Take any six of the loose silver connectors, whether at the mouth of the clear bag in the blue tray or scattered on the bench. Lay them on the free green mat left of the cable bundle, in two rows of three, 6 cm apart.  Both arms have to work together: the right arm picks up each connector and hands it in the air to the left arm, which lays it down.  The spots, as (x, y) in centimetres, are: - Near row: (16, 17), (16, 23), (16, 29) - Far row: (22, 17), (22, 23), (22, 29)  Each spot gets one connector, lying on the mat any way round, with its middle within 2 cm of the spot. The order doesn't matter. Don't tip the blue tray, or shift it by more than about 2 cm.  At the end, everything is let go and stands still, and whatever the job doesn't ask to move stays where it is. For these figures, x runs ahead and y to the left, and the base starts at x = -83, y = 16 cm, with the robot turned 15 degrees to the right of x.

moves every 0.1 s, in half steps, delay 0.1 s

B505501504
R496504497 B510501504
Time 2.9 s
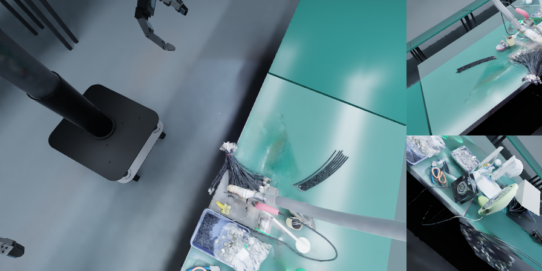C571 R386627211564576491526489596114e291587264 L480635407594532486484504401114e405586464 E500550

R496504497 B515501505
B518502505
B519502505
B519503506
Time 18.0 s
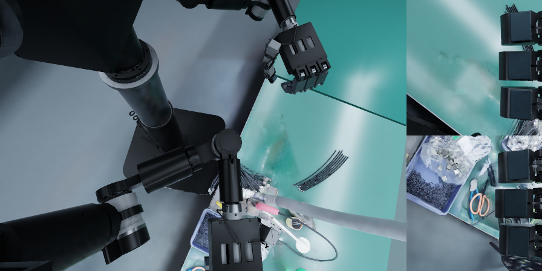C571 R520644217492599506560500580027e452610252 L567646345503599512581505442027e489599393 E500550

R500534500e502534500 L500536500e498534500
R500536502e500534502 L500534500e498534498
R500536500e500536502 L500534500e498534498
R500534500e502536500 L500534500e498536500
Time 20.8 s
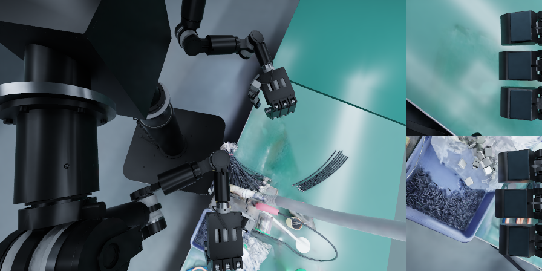C571 R520693217492599506560500580027e452659252 L567696345503599512581505442027e489648393 E500550

R500534500e502534500 L500534500e498534500
R500522500e502522500 L500522500e498522500
R500510500e502510500 L500510500e498510500
R500506500e500506502 L500506500e498506500
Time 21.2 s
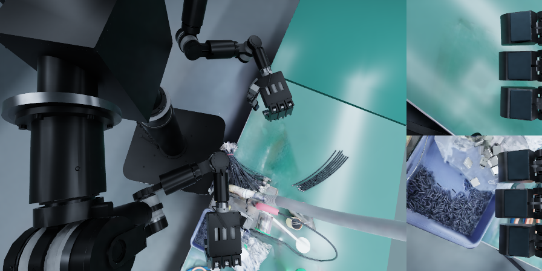C571 R520698217492599507560500580027e452665252 L567701345502599512581505442027e489653393 E500550

R500506500e500508502 L500506500e498508498
R500506500e500510502 L500506500e500508498
R500506500e500512502 L500506500e499510496
R500506500e502510500 L500506498e498508498
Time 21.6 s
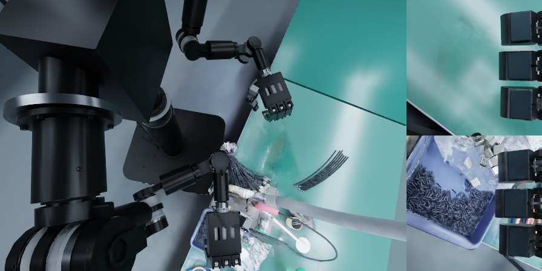C571 R520700217492600506560500580027e452665252 L567702345502599512581505442027e489654393 E500550

R500504500e502508500 L500504498e498506498
R500506500e500510502 L500506500e500508498
R500506500e500510502 L500506500e500510498
R500506500e500508502 L500506500e498508500
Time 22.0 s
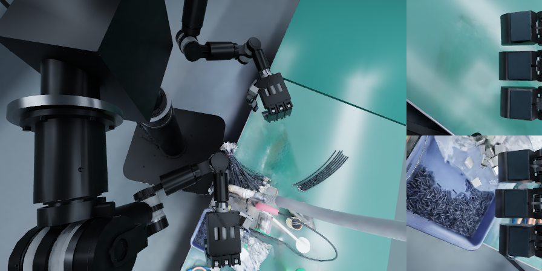C571 R520701217492600506560500580027e452667252 L567704345502599512581505442027e489655393 E500550

R500506500e500506502 L500504500e498506500
R500506500e502508500 L500506500e500508498
R500504500e502510500 L502506500e500508498
R502504500e500512502 L500504500e499510496
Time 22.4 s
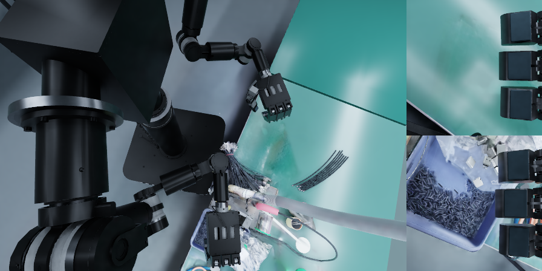C571 R520702217492599506560500580027e452667252 L567705345502599512581505442027e489656393 E500550

R502506500e500508502 L500506500e498508498
Re500504502 Le498504498
Re500504500 Le498504498
Re500506500 Le498504498
Re500504500 Le498504498
Re500504502 Le498504498
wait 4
R502510498500500500521
R505520495500498500521
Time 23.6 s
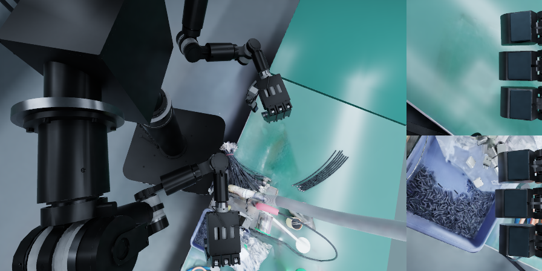C571 R520702217492599506560500580035e452668252 L567705345503599512581505442027e489657393 E500550

R510534490500496502540
R513546485500496502540
R512540487500498500538
R509528492500498500525
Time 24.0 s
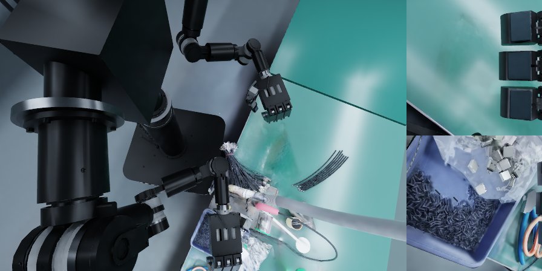C571 R522710215492599506558500581096e452668250 L567705345503599512581505442027e489657393 E500550

R504514497500498502506
hold
hold
hold
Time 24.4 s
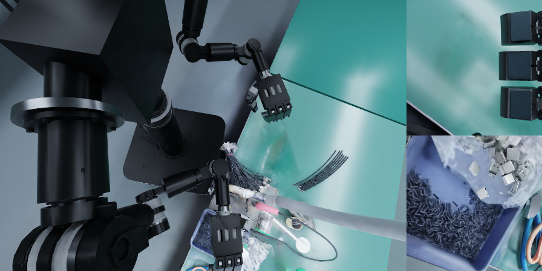C571 R523712214491599506558500582110e453668250 L567705345503599512581505442027e489657393 E500550

hold
hold
hold
hold
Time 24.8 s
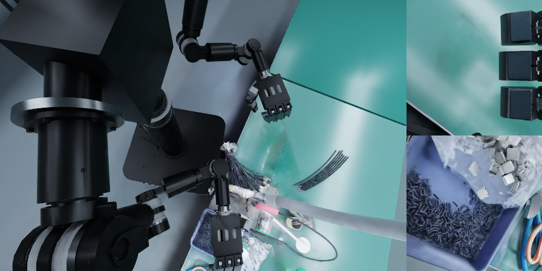C571 R523712214491599506558500582110e453669250 L567705345503599512581505442027e489657393 E500550

R487518484491498504461
R475536470481494508461
R468552464478492511460
R465560460476492511460
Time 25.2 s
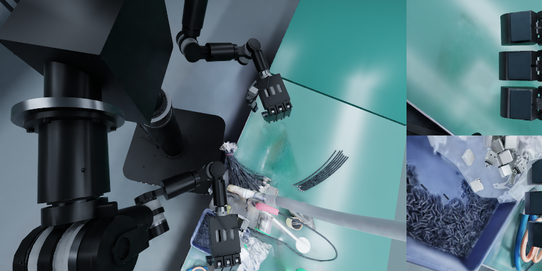C571 R520718210488599497555509583047e452669249 L567705345503599512581505442027e489657393 E500550

R477548478485494507500
R493530493496498503493
R500518498500500500494
R500510500
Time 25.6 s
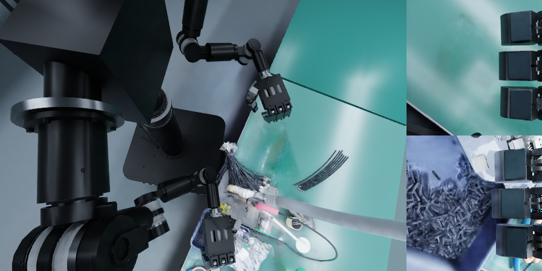C571 R516727206485598488552518583024e452669248 L567705345503599512581505442027e489657393 E500550

R500506502
hold
hold
hold
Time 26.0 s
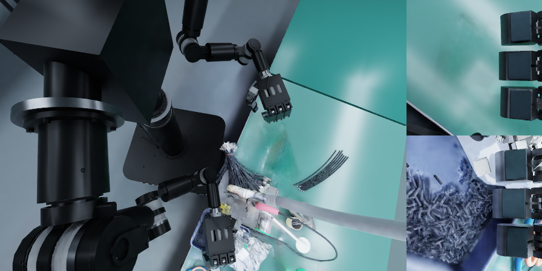C571 R516727206484598488552519583023e453669248 L567705345503599512581505442027e489657393 E500550

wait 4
R500500500
R498500498
R498500502
R499500504
R495500513498500502500
R492500520
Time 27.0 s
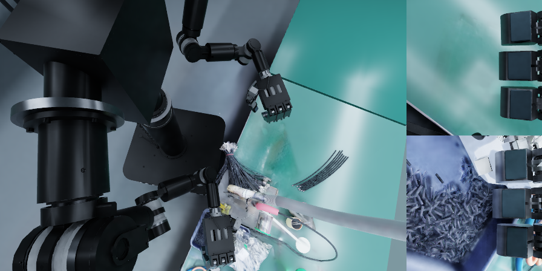C571 R516727207484598488552519583023e452669249 L567705345503599512581505442027e489657393 E500550

R492500522
R492502522
R492502522
R492500520
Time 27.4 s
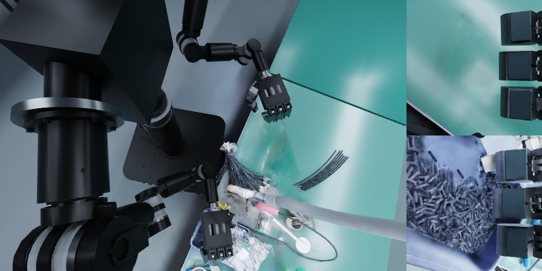C571 R514727211484598487552519583023e452668251 L567705345503599512581505442027e489657393 E500550

R494494511
R497490505
R504482501505504497500
R511474502509506494500
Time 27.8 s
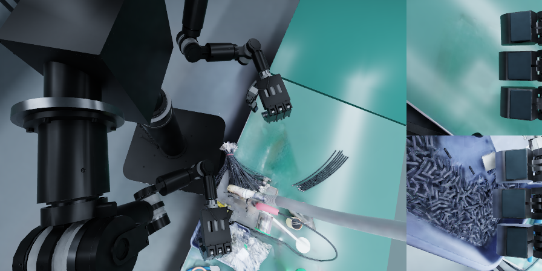C571 R513725214483598489552519583024e451668252 L567705345503599512581505442027e489657393 E500550

R525478503521512485500
R538486506536518476500
R532494506530516479505
R524496505521512485505
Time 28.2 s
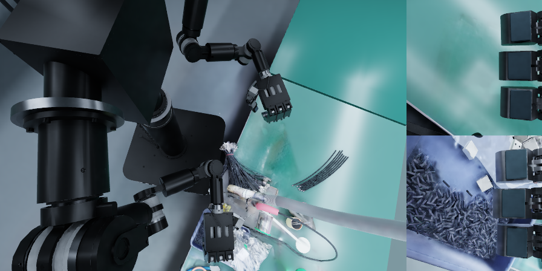C571 R519721215495600507561497579026e451668251 L567705345503599512581505442027e489657393 E500550

R513498501511506492500
hold
hold
hold
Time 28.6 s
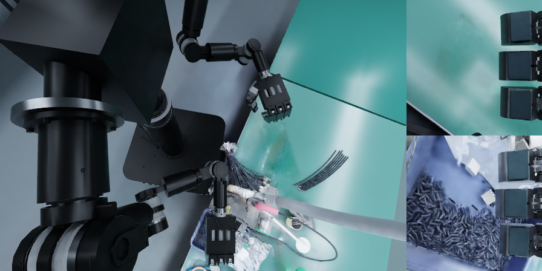C571 R521720215501599515564488576027e452668251 L567705345503599512581505442027e489657393 E500550

hold
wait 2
R484500491493500508500
R470502482486500513500
R448504466474500520500
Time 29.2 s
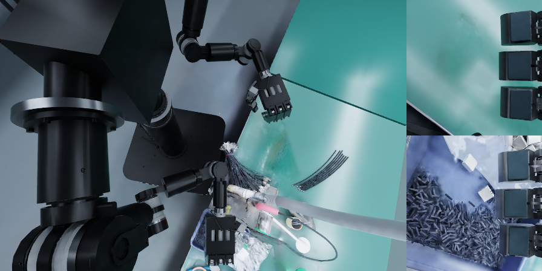C571 R519721214498599512564492576027e452668251 L567705345503599512581505442027e489657393 E500550

R427504456465500526500
R446512468473500520500
R472522483486500511500
R489522494495500505500
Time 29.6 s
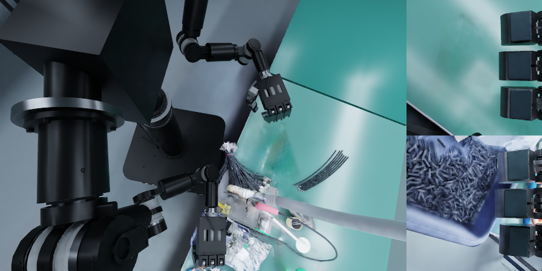C571 R507723206482598492564518575027e451669250 L567705345503599512581505442027e489657393 E500550

R498520498
R500512500
R500508500
R500506500
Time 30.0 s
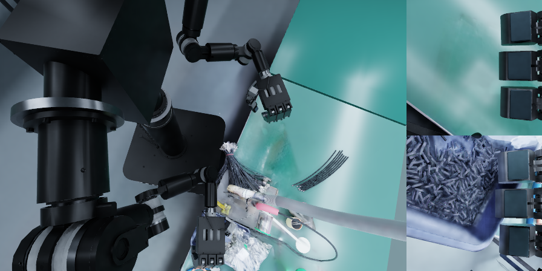C571 R507726206482598490564519575027e452668250 L567705345503599512581505442027e489657393 E500550

hold
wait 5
R500500502
hold
R500500502
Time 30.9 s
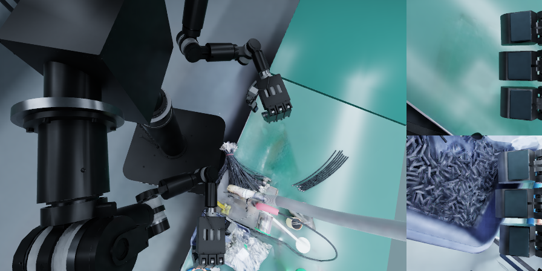C571 R507726206482598490564520575027e453668250 L567705345503599512581505442027e489657393 E500550

R506500501
R510500500500496498500
R516500499502494498500
R522502497502494500500
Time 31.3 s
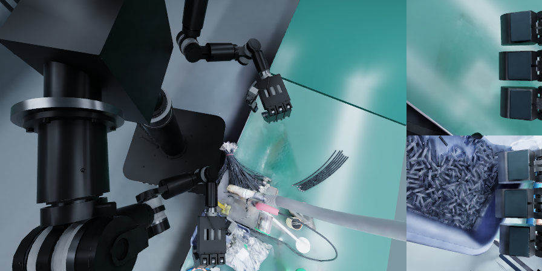C571 R508726206482598490562520576027e453668250 L567705345503599512581505442027e489657393 E500550

R516498499
R508492498
R506482501502500498500
R507474503505500495500
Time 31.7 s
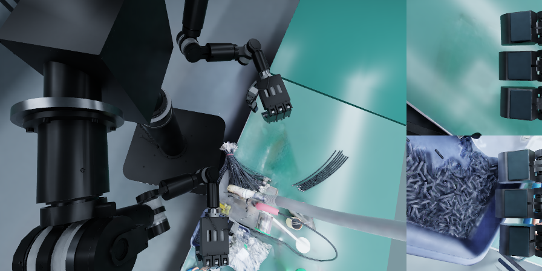C571 R511725206483598491561518577027e453669249 L567705345503599512581505442027e489657393 E500550

R520480508519502486500
R535486513533506475500
R533492513532506477500
R525496511525504482500
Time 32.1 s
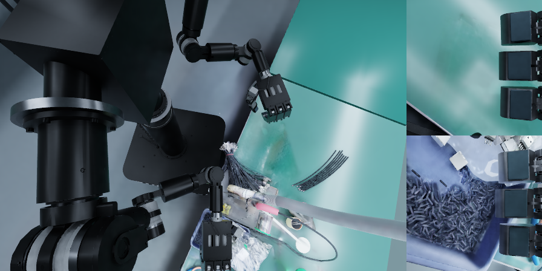C571 R516720208496600507564497577027e450669248 L567705345503599512581505442027e489657393 E500550

R511498506512502491500
hold
hold
hold
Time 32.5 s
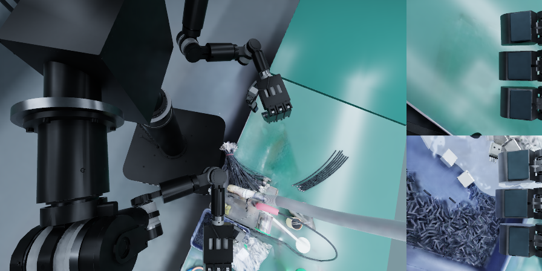C571 R519719209502599515564487575027e449669248 L567705345503599512581505442027e489657393 E500550

R493504506495504505500
R486508511488508509500
R476512521481514514500
R469516527478520521500
R482520520486514513500
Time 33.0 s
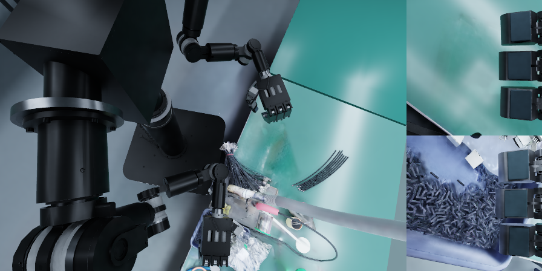C571 R513723212491600503573505569027e456667253 L567705345503599512581505442027e489657393 E500550

R494522511495506505500
R496522503
R498518500
R502510500
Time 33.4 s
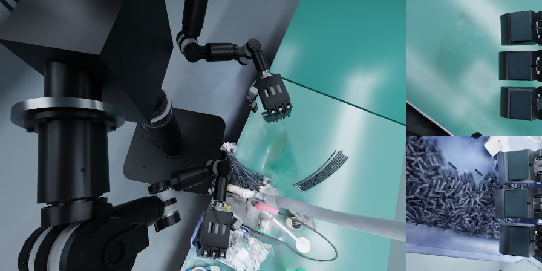C571 R512726214489599500574508567027e463665257 L567705345503599512581505442027e489657393 E500550

R500506500
hold
hold
hold
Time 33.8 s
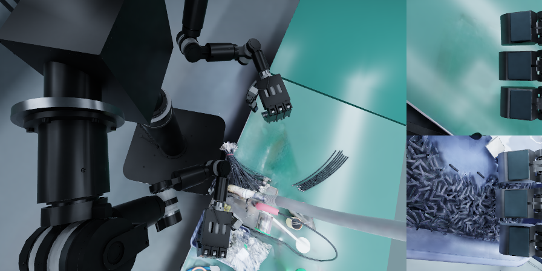C571 R513727214489599500574508567027e464665257 L567705345503599512581505442027e489657393 E500550

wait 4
R500502502
R502500502
hold
R503500505
R506500509
